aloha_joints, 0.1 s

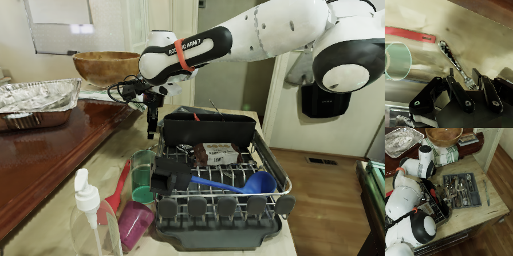R joints 18 70 -35 -52 41 120 129, 821 20 71, 13 7 -99, 59 -81 2, 42. Camera 396 604 454, 36 -82 -45, -91 -42 4
[0.310, 1.219, -0.606, -0.907, 0.720, 2.086, 2.257, 0.50]

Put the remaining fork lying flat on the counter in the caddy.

[0.270, 1.278, -0.581, -0.818, 0.727, 2.056, 2.256, 0.50]
